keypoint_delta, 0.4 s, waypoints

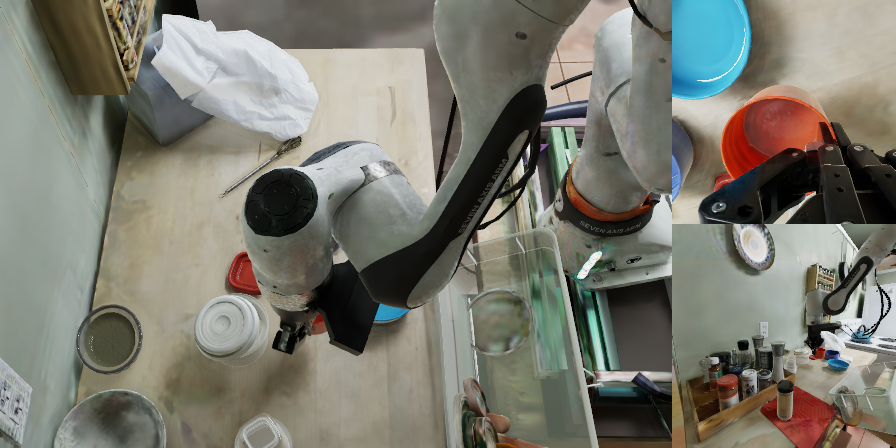R -45 918 407, 2 100 7, -36 8 -93, 3. Camera 1012, 0 85 53, 100 0 0

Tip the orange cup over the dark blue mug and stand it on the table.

R501501499498500495501500503
